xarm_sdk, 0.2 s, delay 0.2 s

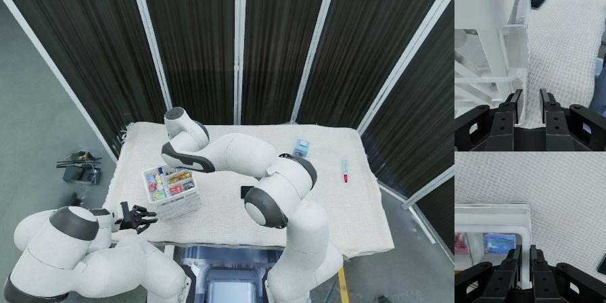R 455 188 242, 0 -1 -100, 38 -92 1, 8. L 244 345 107, 32 -75 -58, -92 -39 -1, 20. Camera -161 -24 1243, 56 3 -83, 3 -100 -2
right.set_servo_cartesian([455.5, 187.7, 241.6, 179.6, 0.3, 22.6])
right.set_gripper_position(80)
left.set_servo_cartesian([244.0, 344.9, 106.7, -179.3, -54.4, -67.4])
left.set_gripper_position(202)

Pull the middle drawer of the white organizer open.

right.set_servo_cartesian([454.4, 190.4, 240.6, 179.9, 0.1, 22.3])
right.set_gripper_position(0)
left.set_servo_cartesian([242.0, 354.7, 106.1, -179.7, -55.0, -68.3])
